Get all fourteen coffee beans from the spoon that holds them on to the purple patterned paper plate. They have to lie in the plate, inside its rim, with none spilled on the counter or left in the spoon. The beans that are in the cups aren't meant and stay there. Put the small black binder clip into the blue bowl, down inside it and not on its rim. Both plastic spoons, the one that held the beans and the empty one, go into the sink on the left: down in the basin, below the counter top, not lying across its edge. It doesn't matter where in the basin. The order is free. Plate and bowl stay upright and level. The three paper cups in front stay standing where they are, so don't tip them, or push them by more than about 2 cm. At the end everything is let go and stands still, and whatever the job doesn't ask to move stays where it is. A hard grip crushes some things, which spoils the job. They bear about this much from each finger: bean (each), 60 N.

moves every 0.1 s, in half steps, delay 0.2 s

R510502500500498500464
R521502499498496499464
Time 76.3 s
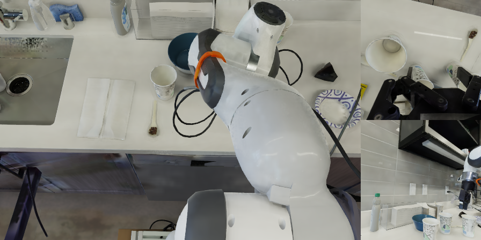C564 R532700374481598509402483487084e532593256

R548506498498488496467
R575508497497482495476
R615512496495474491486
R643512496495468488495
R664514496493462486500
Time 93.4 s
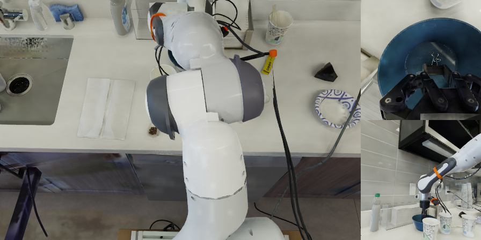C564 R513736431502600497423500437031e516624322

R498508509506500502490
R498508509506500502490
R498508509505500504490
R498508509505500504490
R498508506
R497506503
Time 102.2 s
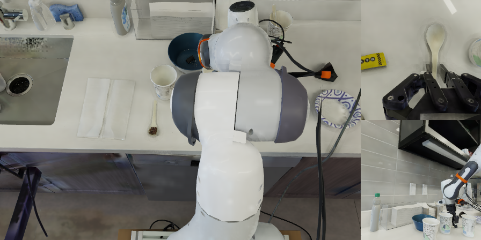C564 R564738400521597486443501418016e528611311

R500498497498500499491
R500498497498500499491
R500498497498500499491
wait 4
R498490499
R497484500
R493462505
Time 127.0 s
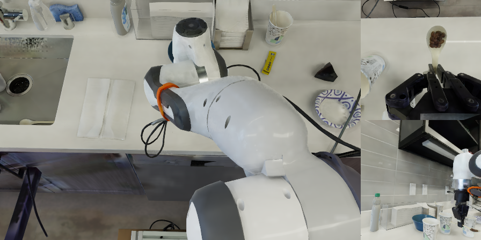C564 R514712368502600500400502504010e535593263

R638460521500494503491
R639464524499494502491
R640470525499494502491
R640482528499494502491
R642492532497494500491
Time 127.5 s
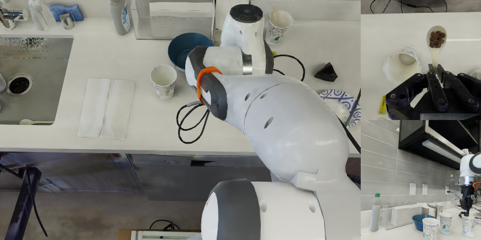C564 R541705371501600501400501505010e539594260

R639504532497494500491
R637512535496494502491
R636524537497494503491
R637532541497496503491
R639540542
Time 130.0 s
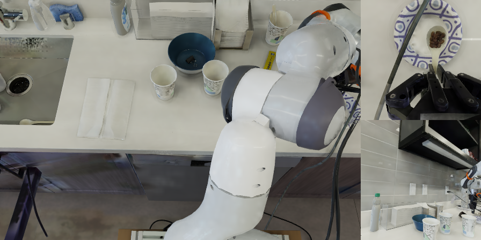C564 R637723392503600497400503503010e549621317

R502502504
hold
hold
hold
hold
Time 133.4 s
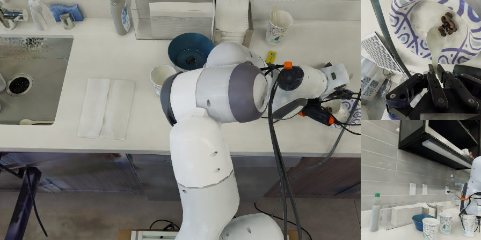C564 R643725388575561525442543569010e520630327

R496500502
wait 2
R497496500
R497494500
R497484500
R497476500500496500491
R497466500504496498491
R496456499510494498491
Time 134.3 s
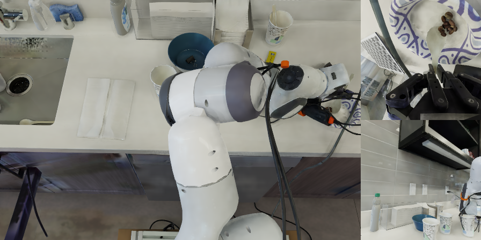C564 R643725389575561525442543569010e520630327

R497450497513494497491
R495452493515494497491e551436457
R495456491514496499491
R492462488513498500491
R486474489510500500491
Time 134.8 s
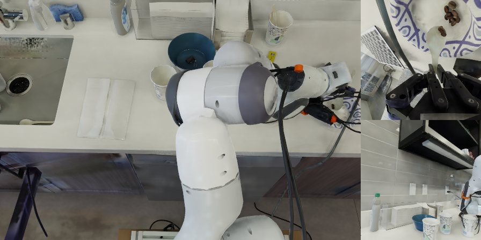C564 R644721390576558529441542569010e524627325

R485480490507500501491
R486486491507500501491
R489488491
R490488490
R493488489
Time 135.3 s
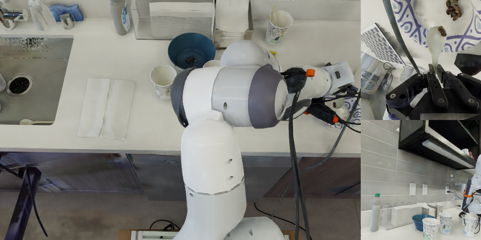C564 R643719390575558531441540570010e526623323

R495488491
R495492493
R497494497
R498498499
hold
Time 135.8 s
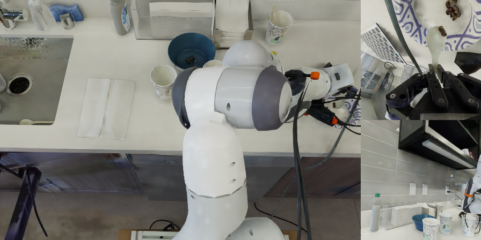C564 R642717389576557533441538571010e527622321

hold
R503504500
R503502500
hold
hold
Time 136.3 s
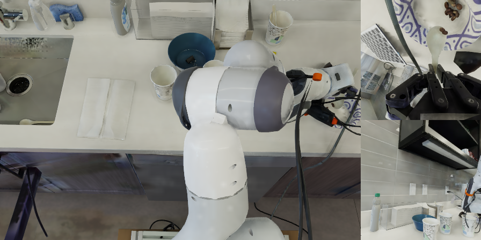C564 R642717389575557533440537571010e527621320

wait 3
R504494501
R506486502
R509478502
R509470505
R505474507
R501482508
R495490509
R495492506
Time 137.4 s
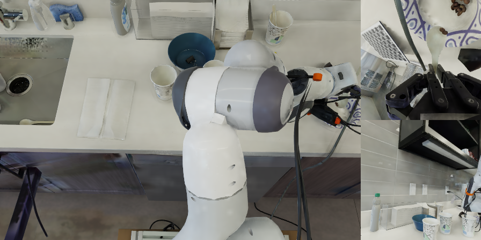C564 R644714388576556533442538572010e527620320

R495492506
R495492506
R495496506
R496498505
hold
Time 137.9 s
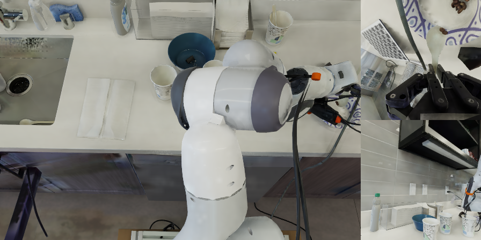C564 R644713389576556533441538571010e526620320

hold
hold
hold
hold
Re478508505
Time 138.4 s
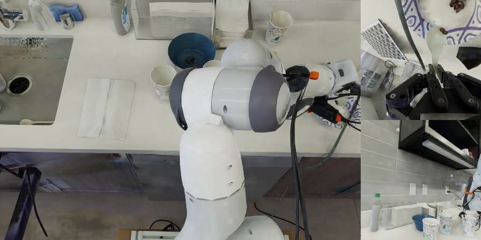C564 R643713389576557533441538571010e525620320

Re461514509
R500502497e452522515
R497512487e448532522
R497516487e451540527
R499514492e456546531
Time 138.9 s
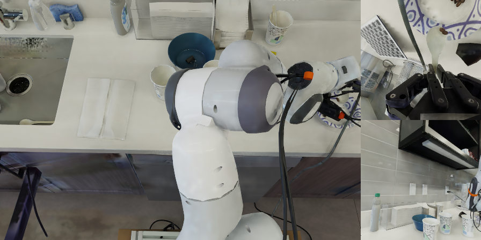C564 R644711390574557534439537570010e522620320

R501506496e462548533
Re468552533
R504496501e472558537
R506496502e480554533
R506500499
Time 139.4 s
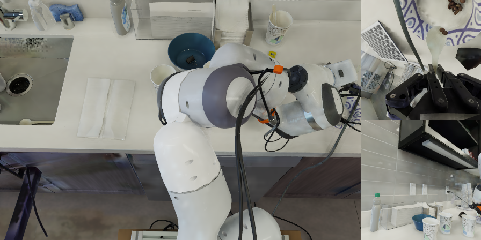C564 R643713389575557533441537571010e515627324

R505506494
R499508492
R498504490
R498500490
R498498493
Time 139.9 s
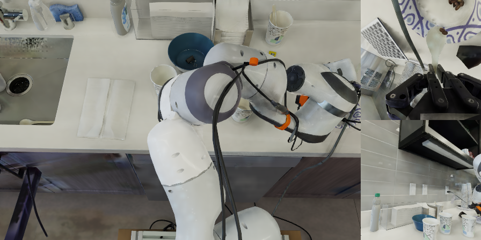C564 R644713390577555533442538572010e512634328

R497500495
R497502497
R496502499
hold
hold
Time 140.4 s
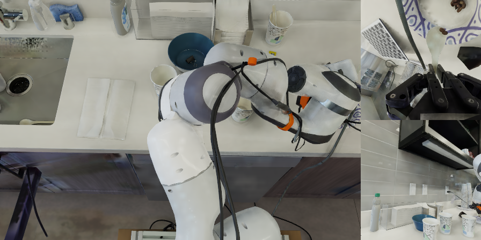C564 R644713389576556532441539571010e512634328

hold
hold
R498504499
R498506499
R498506499
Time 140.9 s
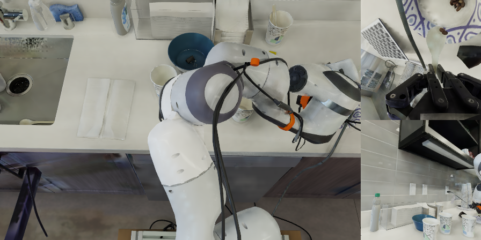C564 R643712389576556533441538571010e513633328

hold
hold
hold
hold
hold
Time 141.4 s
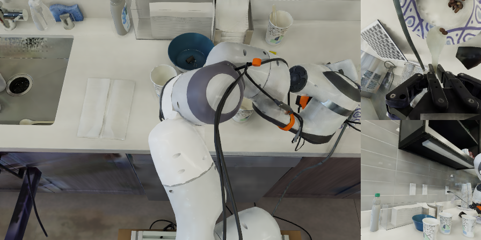C564 R643713389575557533440537571010e513633328

R501502498
R500506497501504496491
R501514496504508493491
R501522493505510488491
R499526492507514482491
R496524492508516478491
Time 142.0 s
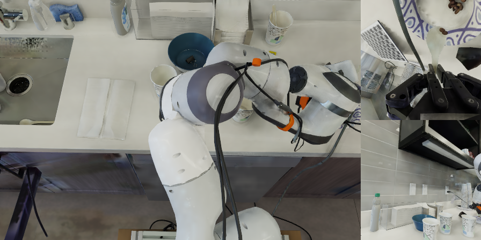C564 R643714389576557532441537572010e512634328

R495514493512518473491
R495502493516518471491
R496490492518520468491
R499478492520520467491
R501468493520520467491
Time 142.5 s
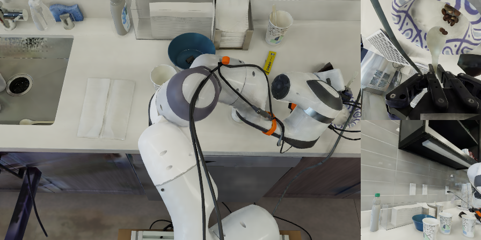C564 R642720387582550528450538578010e503647332

R499462494520518470491
R500460497517514473491
R500460500516510477491
R503462503512506482491
R503462505510504485491
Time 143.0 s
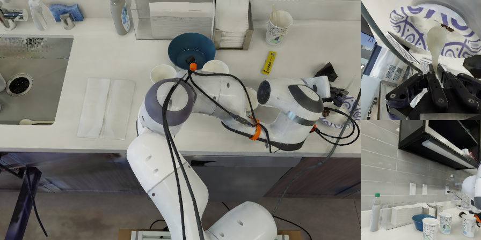C564 R641721385589539522463537585010e494661332

R503462505509504486491
R502460507510502488491
R499468507508502491491
R498482506504500493491
R499494502
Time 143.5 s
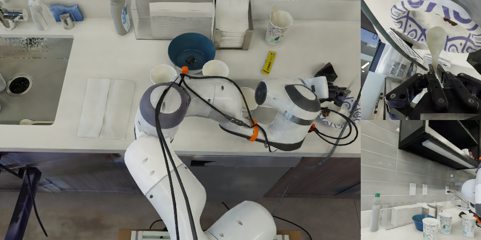C564 R642718385592533522466535587010e491666332

hold
hold
hold
hold
hold
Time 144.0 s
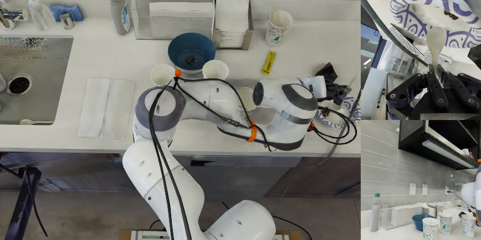C564 R642716385593530522468536588010e489668331

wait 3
R497496503498498506491
R495492503495494509491
R482480506486490517491
R471472507478484526491
R445466507469484537491
R447472505475488536491
R431472502473492542491
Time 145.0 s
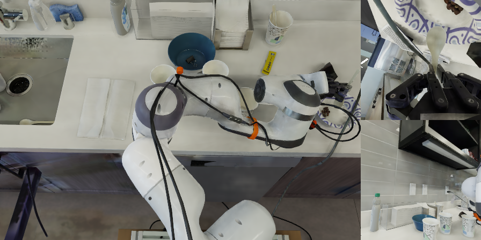C564 R640713386591534523464540584010e490661330

R432482506477492538491
R404484509473496542491
R402492512477498541491
R368490513468502549491
R331486513460508561491
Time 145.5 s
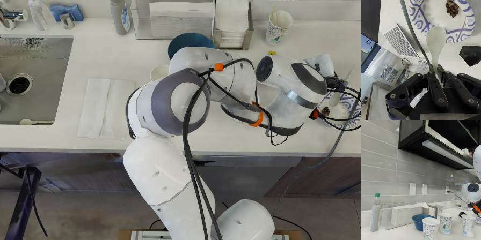C564 R633707385585550516458548577010e498627318

R301482512456514570491
R278478514458518579491
R276472507458520579491
R288470502463520570491
R300472501468522561491
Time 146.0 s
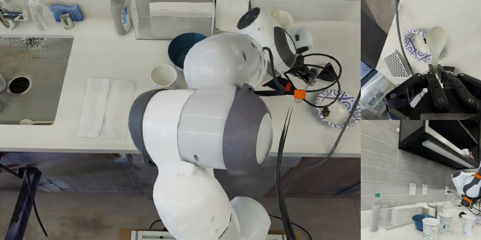C564 R603705386566575490451553570010e512604298

R310482501473522548491
R313490504479524537491
R317498505487522525491
R320504507493524515491
R320508507496526507491
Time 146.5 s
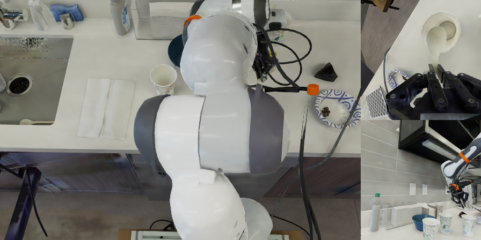C564 R564700385529591469442542570010e515602295

R316510506500528503491
R312512505502528501491
R313512504502528501491
R314512502502530501491
R317512502502530501491
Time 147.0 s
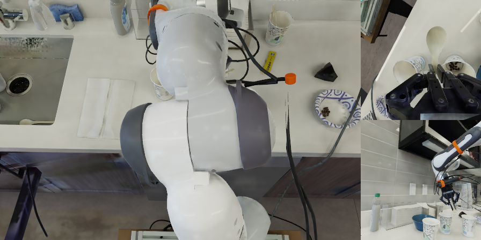C564 R529701387515593467448536578010e510603294

R317514505503530500491
R317516505503530500491
R317518505503530500491
R316520506503530500491
R316522509504530498491
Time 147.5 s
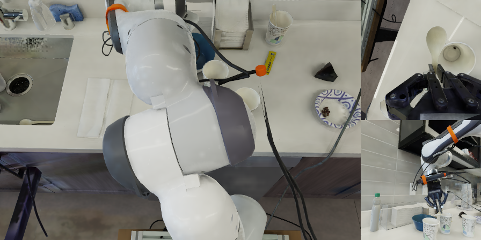C564 R493700388504595470458529586010e504604293

R316524512504530498491
R317528515507532498491
R314532518507532498491
R313534519508532496491
R312536521510530498491
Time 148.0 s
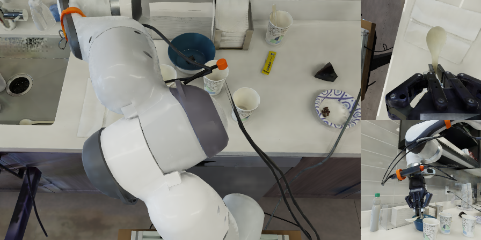C564 R457699387494596473471525593010e495608293

R310538523510530498491
R309540521510532498491
R308540523510532498491
R308542523511532496491
R305544523511532496491
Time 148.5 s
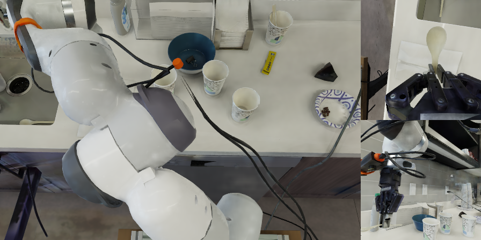C564 R422699388486597480486518597010e484616295

R302548523511532496491
R308556526511530496491
R318564526510530498491
R372566524505522497491
R400592521505520497491
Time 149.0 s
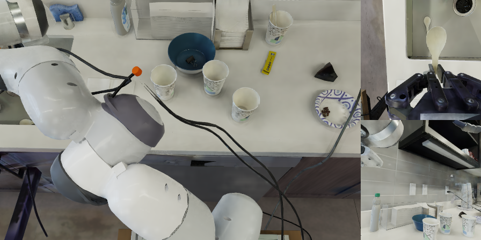C564 R387699389482598490502511599010e472631300

R415608521505522497491
R436644517507522498491
R455676517508522499491
R480708518511522499491
R501724514513524497491
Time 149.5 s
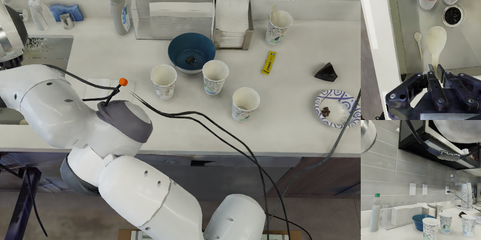C564 R370709394481598499514504599010e466650307

R516724506511522496491
R526718500511522496491
R525702498508518496491
R522690495507516498491
R515666491503512500491
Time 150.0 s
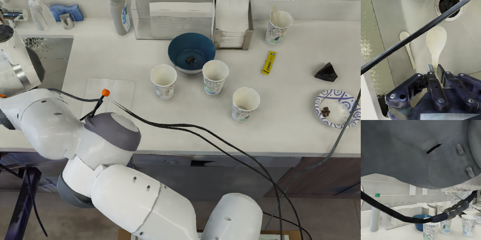C564 R369743398481598510523495597010e461659303

R510648490500510500491
R506620489500508500491
R502598491499506502491
R498576493499506502491
R495562493496506502491
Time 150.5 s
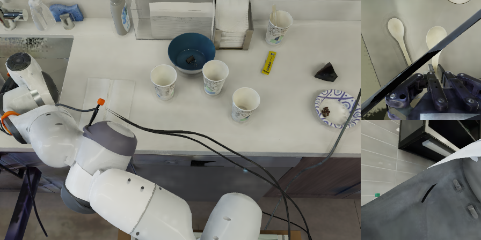C564 R372765398483598514526491596010e459668303

R497552495496506502491
R497548495496506502491
R499548492496506502491
R500548490496506502491
R502548488497506500491
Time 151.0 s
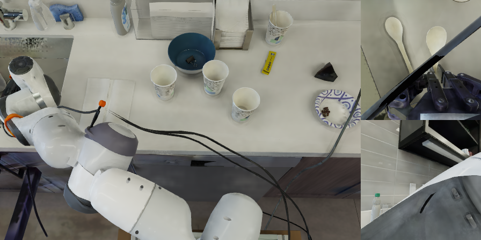C564 R372768399482597515527491596010e459671303

R502544491
R500530497
R497514500
R497500503
R497492503
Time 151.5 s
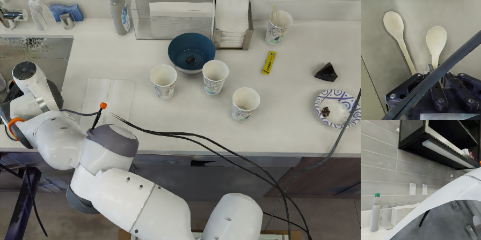C564 R372775397483598513529492595010e459674304

R499492502
R501496498
R503498497
R503500497
R503500497
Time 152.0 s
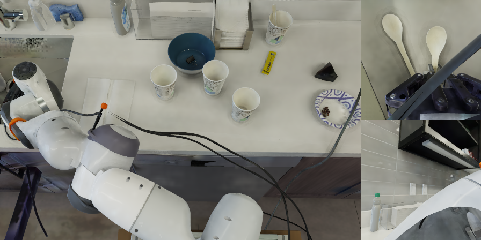C564 R371774398482597514530492595010e459675304

R503500497
R503500497
R503500497
R503500497498498499519
R503500497498498499519
R503498497498498499519
R504498498498498499510
R504498498
R504498498
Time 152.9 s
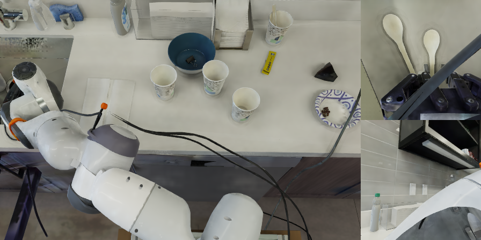C564 R371774398482597514530492595028e459675304

R504498498
R504498498
R504498498
R504498498
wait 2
R501492498
